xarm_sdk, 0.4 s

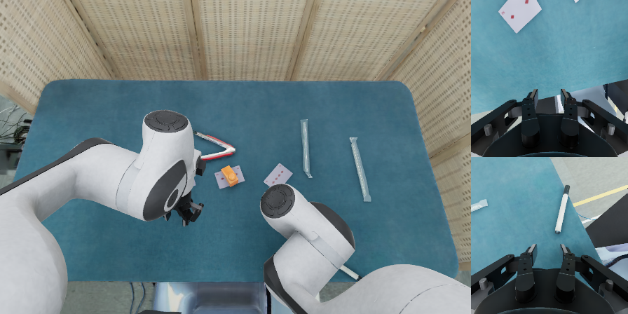R 331 -222 80, -10 -45 -89, -95 30 -5, 40. L 353 146 160, -33 8 -94, -24 -97 0, 40. Camera 248 2 856, 37 1 -93, 6 -100 2
right.set_servo_cartesian([330.7, -222.2, 80.1, -177.1, -27.4, -108.9])
right.set_gripper_position(400)
left.set_servo_cartesian([353.1, 146.4, 160.0, 179.9, 19.6, -14.0])
left.set_gripper_position(400)

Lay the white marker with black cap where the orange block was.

right.set_servo_cartesian([297.8, -266.6, 79.5, -179.1, -21.8, -116.3])
right.set_gripper_position(404)
left.set_servo_cartesian([365.7, 85.5, 139.4, 179.0, 19.0, -9.4])
left.set_gripper_position(402)
